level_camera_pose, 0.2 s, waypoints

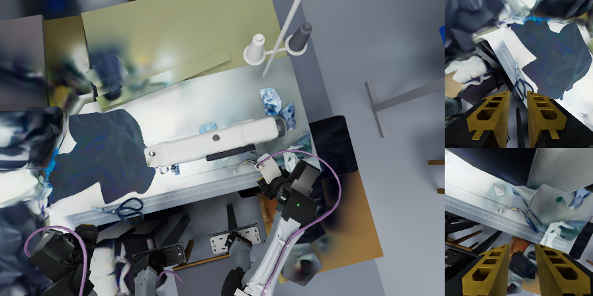R 153 761 -36, -16 95 28, 82 -3 58, 33. L -432 718 -213, -44 87 20, 29 -7 95, 22. Camera 952, 0 100 8, 100 0 0
R538690241484595528582497558033 L392679197456587520529493595022

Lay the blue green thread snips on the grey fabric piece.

R541697242478594525573499569032 L391672198456585528544493589022
